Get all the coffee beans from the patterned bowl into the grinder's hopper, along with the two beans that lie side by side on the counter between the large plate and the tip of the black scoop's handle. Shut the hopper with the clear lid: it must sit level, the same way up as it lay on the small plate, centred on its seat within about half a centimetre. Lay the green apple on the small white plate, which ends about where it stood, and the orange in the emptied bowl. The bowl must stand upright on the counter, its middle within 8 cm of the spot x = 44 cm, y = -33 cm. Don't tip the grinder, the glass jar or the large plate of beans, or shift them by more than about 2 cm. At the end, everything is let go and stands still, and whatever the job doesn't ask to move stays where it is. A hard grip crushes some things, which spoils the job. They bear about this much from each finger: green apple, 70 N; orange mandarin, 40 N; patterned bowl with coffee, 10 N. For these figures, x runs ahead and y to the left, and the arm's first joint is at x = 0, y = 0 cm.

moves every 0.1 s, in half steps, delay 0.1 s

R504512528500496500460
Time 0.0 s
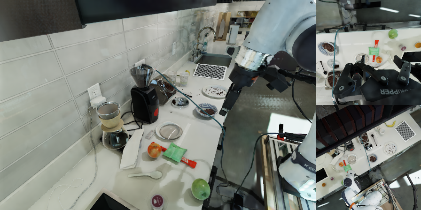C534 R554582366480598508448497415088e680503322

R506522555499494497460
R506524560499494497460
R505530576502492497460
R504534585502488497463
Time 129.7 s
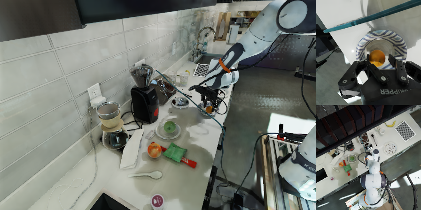C534 R581654465500600500439500579062e614507387

hold
R502496497
R502496497
R502496497
R502496497
R502496497
R502496497
R502496497
R502496497
R502496497
R502496497
R502496497
R502496497
R502496497
R503498495
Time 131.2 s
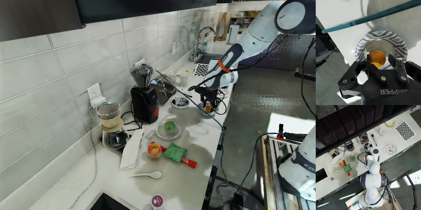C534 R580654466500600500439500579062e614508388

R503500495
R503500495
hold
hold
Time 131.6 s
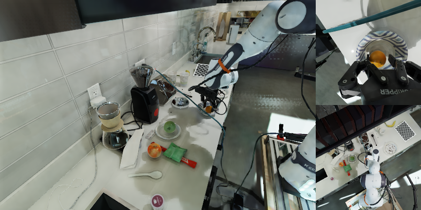C534 R580654465500600500439500579062e614508388

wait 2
R499470502
R499438502
R504394498500500500526
R507362493500500500526
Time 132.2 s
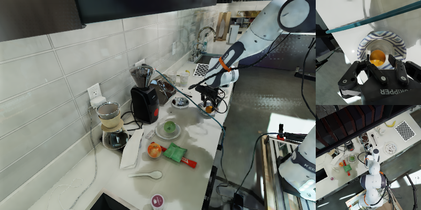C534 R580650465500600499439500579063e615506385

R516346477501500498523
R527344463503498499514
R533370457504498498505
R537394459
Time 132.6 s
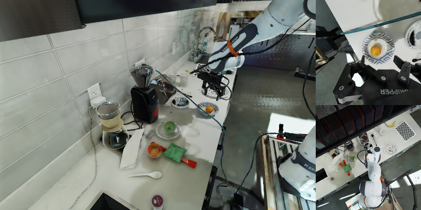C534 R581631464498600498440500580087e621498375

R531438472503498495500
R522472488503498495500
R515496498502500492500
R511508505502498492500
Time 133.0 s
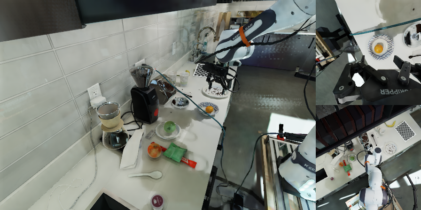C534 R584617458497600498439499579087e628493364

R510510511502498492500
R509506512504500493500
R506506513503500495500
R503506511
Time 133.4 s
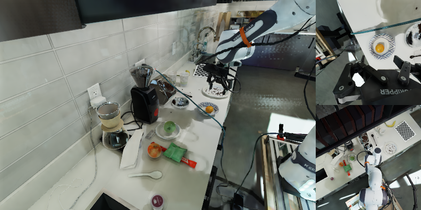C534 R585617457499600499438500579087e628492363

R498506511
R496504510
R496502510
R496500510
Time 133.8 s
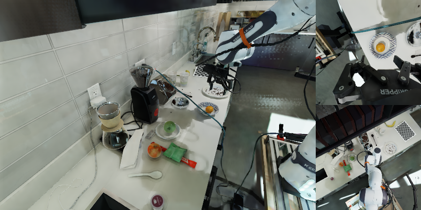C534 R586618457500600499439501579087e628493364

R496500510
R497500505
hold
hold
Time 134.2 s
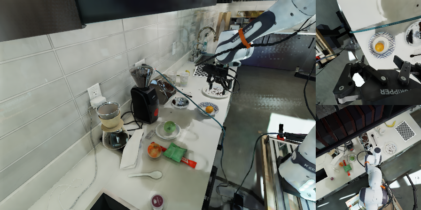C534 R585618459500600499439500579087e627493364

hold
hold
hold
hold
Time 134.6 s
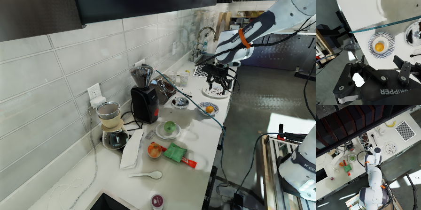C534 R585618459500600500439500579087e627493364

hold
hold
hold
hold
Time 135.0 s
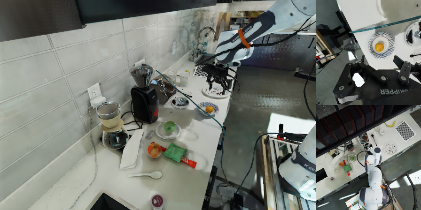C534 R585618459500600500439500579087e627493364

hold
hold
hold
hold
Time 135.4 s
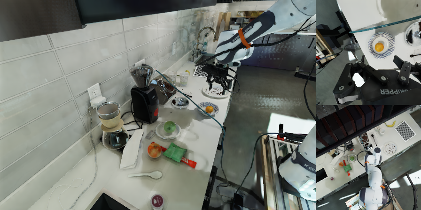C534 R585618459500600500439500579087e627493364

done
